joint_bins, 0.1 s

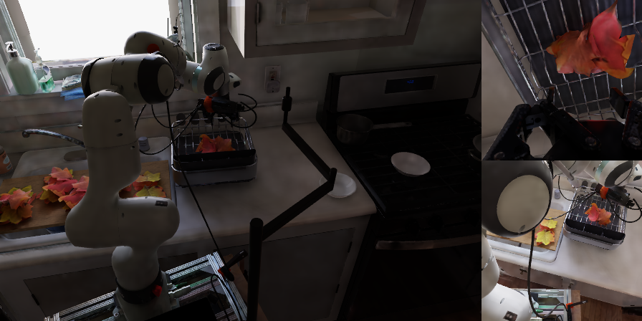R joints -19 21 -26 -107 13 135 -16, 488 -462 169, 12 -11 -99, 57 82 -2, 75. Camera -635 10 936, 71 -35 -61, -44 -90 1

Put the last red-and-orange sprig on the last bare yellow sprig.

124 130 132 125 138 136 119 222
